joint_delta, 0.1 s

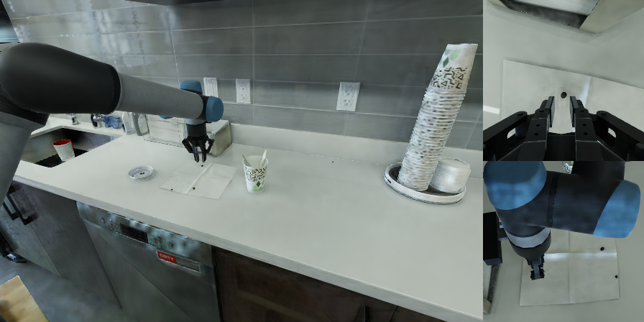R joints -186 -51 72 -111 -90 -21, 744 56 44, 0 0 -100, 26 -97 1, 20. Camera 12 -457 488, 81 36 -47, 39 -92 -3

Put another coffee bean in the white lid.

R499502500500500499499
